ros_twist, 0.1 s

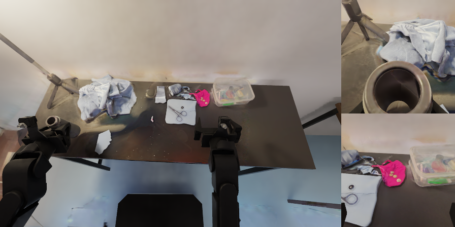R 448 -240 135, 94 -2 -35, -1 -100 3, 99. L 413 280 164, 87 7 -49, 7 -100 -1, 45. Camera 229 -97 659, 43 2 -90, 1 -100 -2

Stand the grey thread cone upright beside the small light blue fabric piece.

right_twist: {linear: {x: 0.000, y: 0.000, z: 0.000}, angular: {x: 0.00, y: 0.00, z: 0.00}}
right_gripper: {position: 0.099}
left_twist: {linear: {x: -0.019, y: 0.008, z: -0.082}, angular: {x: -0.03, y: 0.11, z: 0.02}}
left_gripper: {position: 0.039}
